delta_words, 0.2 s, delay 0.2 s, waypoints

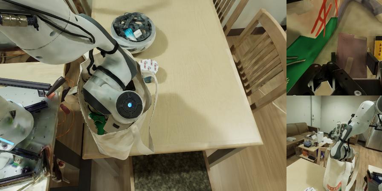R -97 787 331, -17 93 32, 95 6 32, 56. Camera 852, -1 88 47, 100 1 0

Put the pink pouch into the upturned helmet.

R right 3 up 56 near 12 tipnear 3 cw 5 tipleft 1 close 41
